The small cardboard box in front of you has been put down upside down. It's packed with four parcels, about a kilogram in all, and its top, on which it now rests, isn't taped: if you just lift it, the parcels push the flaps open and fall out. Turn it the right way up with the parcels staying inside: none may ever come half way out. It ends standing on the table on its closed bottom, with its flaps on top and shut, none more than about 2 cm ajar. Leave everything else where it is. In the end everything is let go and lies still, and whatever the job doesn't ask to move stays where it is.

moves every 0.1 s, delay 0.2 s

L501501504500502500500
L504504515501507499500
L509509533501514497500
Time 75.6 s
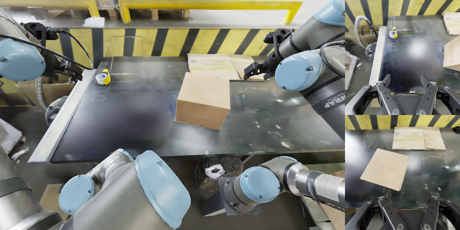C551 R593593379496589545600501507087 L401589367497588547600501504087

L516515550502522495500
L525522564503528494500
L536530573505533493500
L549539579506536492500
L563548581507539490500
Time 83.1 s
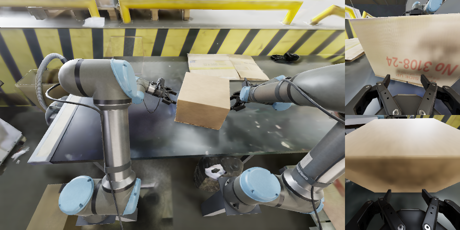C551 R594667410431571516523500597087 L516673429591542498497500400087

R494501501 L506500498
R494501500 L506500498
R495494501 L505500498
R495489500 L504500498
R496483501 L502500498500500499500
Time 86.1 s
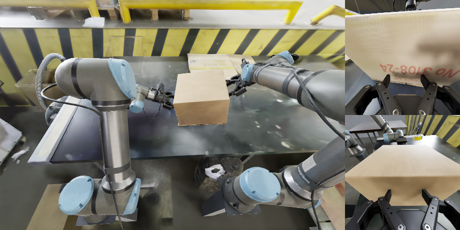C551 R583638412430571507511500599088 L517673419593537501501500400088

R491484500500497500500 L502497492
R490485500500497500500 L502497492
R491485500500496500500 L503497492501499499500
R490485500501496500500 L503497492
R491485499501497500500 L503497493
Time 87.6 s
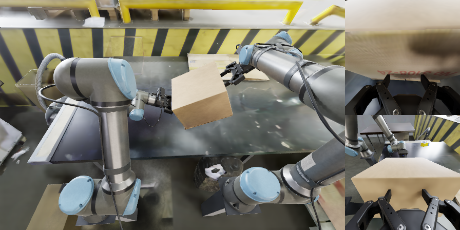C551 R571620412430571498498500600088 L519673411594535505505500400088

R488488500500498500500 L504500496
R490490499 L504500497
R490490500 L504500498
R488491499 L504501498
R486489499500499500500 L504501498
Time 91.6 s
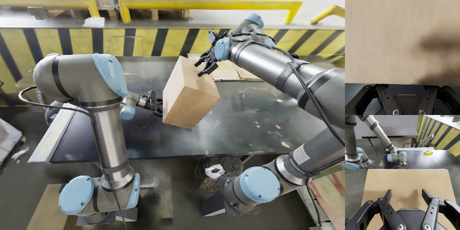C551 R534605410430571496494500600088 L501681408589546505506500400087

R512504499 L497506500500500502500
R513504499 L498505500
R516504500 L497506500
R516504500 L497506500500500501500
R516504500 L497506500
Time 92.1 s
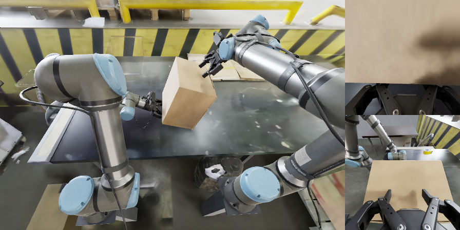C551 R541606411430571496494500600088 L500684408588547505506500400087

R516504500 L497506500500500502500
R514504500 L497506500
R514505501 L498504500
R514507501 L499503500500500501500
R514508501 L499503500
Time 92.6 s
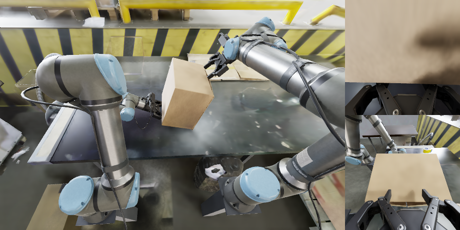C551 R547608411430571496494500600088 L498687408587549505506500400087

R514508500 L499503500500500502500
R514509500 L500503500
R515509500 L500502500
R512508500 L500502500500500501500
R509511499
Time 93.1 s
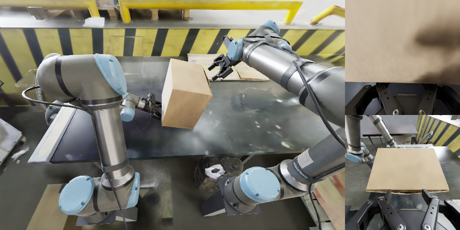C551 R554612412430571496494500600088 L498688408586551505506500400087

R505514499 L499501500
R504517499
R504516500 L499499500500500501500
R504517500 L498499500
R504516500 L498499500
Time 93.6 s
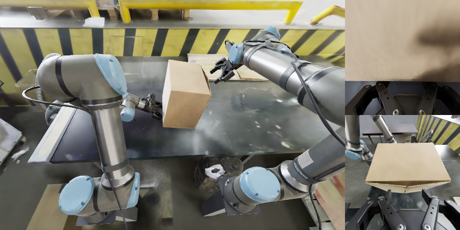C551 R557617411430571496494500600088 L497689408585552505506500400087

R504516499 L499499500500500501500
R499513499 L495498500
R494511499 L491498500
R490509499 L489498500
R491508499 L491499500
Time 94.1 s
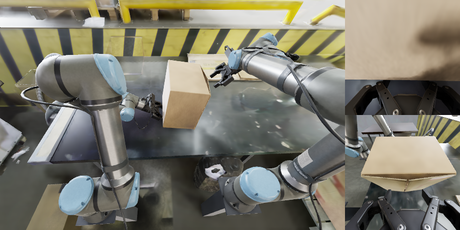C551 R557624412430571496495500600088 L495689408585553505506500400087

R492507499 L492499500
R493507499 L492498500500500501500
R493506499 L493498500
R494506499 L494498500
R495505499 L495499500
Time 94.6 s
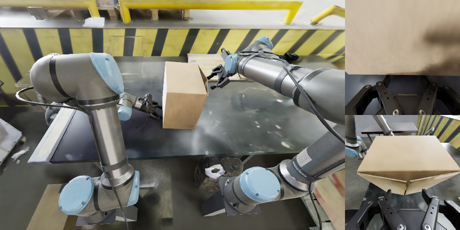C551 R554626411430571496495500600088 L491689407584554505506500400087

R496505499 L495498500
R496505499 L495499500
R496505499 L495499500
R496504499 L496499500
R497503500 L497499500
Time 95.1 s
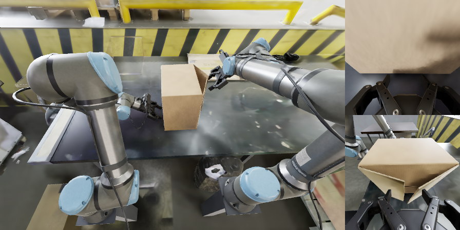C551 R552628411430571496495500600088 L489689407584554505506500400087

R497503500 L497499500
R497504499 L497499500
R497503499 L497499500
R498503499 L497499500
R498503499 L497499500
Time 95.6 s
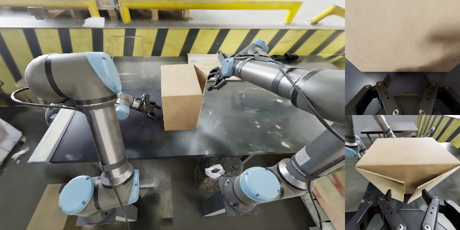C551 R551629411430571496495500600088 L488689407584554505506500400087

R497503499 L497499500
R497503499 L498499500
R497503500 L498499500
R498503499 L498499500500500501500
R498503499 L497499500
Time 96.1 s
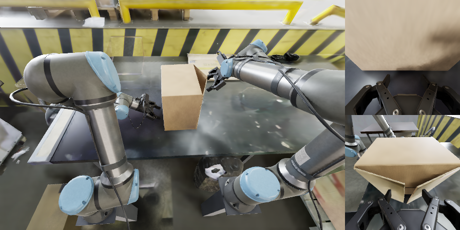C551 R550630411430571496495500600088 L487689407584554505506500400087

R498503499 L497499500
R498502499 L498499500
R499502499
hold
hold
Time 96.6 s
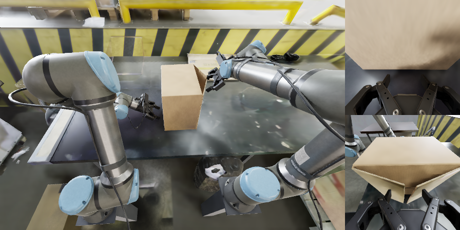C551 R549631411430571496494500600088 L486689407584554505506500400087

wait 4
R498501500 L501494500500500499500
R497502500 L501488500500500498500
R497503501 L502483501501500497500
R497504501 L501483502501500497500
R497504501 L502483502500500497500
R496503500 L501483501500500497500
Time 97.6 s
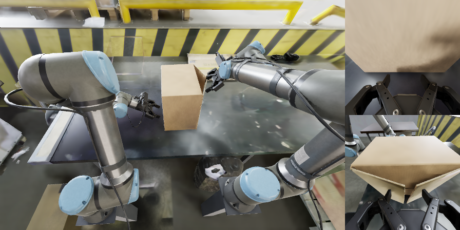C551 R548632411430571496494500600088 L486684407585552505506500400087

R497503500 L502483501500500497500
R498502500 L501488501
R498503501 L501488501500500498500
R497503501 L501486501501500497500
R496503501 L501482502501500497500
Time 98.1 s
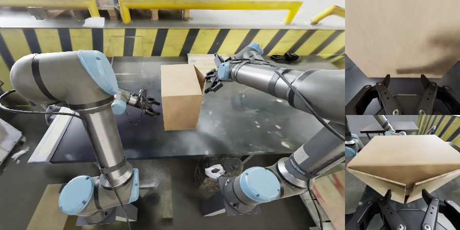C551 R547633411430571496494500600088 L487677407587549505506499400087

R497503500 L502483502501500497500
R497503500 L502483502500500497500
R497504500500499500500 L502483501500500496500
R496503501 L501483501500500497500
R498502501 L501488501
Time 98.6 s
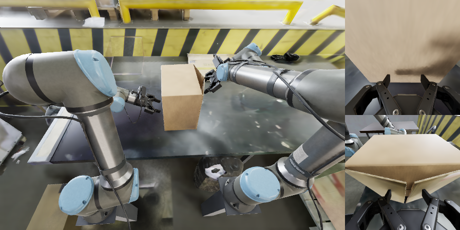C551 R545634411430571496494500600088 L488669407590543505506499400087

R498501501 L501488502501499498500
R497502501 L501486502500499497500
R496503501 L502483501500500497500
R496503501 L502483501500500497500
R497503501 L502483501501500497500
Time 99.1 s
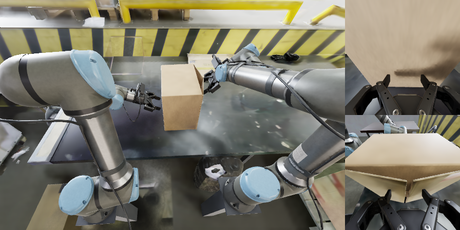C551 R544635411430571495494500600088 L488663408591540506507499400087

R497503501 L502483501501500497500
R497503500 L501483501500500497500
R498503500 L501488501
R497503500 L501487501500500497500
R496503500 L502486501501500497500
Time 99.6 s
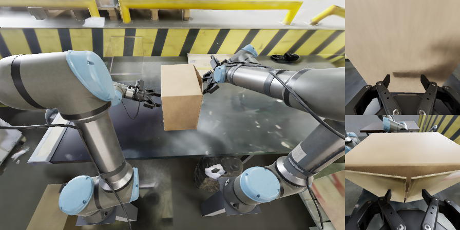C551 R543637412430571495494500600088 L489656408593536506507499400087

R495503500 L503482501501500496500
R495504500 L503483501501500497500
R495504500 L503483501500500497500
R495504500 L503483501500500497500
R497503500 L503488501
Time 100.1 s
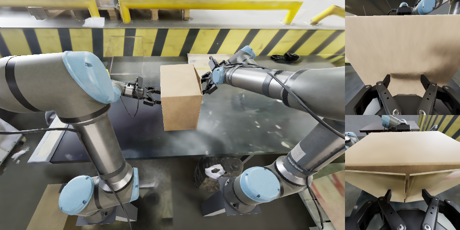C551 R541638411430571495494500600088 L490649408595532506506500400087

R498496500 L502495501
R498489500 L502499501501500499500
R498483500 L502500501
R498481500 L503501501
R498483500 L503502500
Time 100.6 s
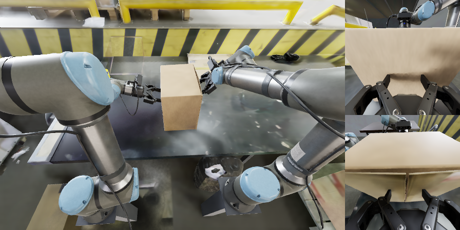C551 R540635411430571495494501600088 L491646408595529506507501400087

R497483500 L503501500
R496484501 L502501500499500499500
R496482501 L503502500
R496483500 L503502500
R495482500 L503502500
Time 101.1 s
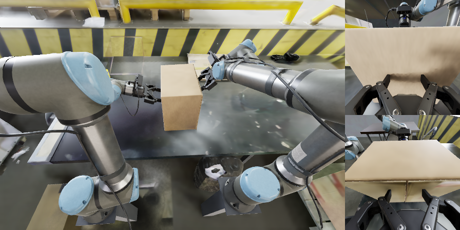C551 R539628411430571495494501600088 L492647408596529506507500400088

R493482500 L504502500500500499500
R492481500 L505503500
R494485499 L504502500
R493486499 L504502499
R492486499 L504503499
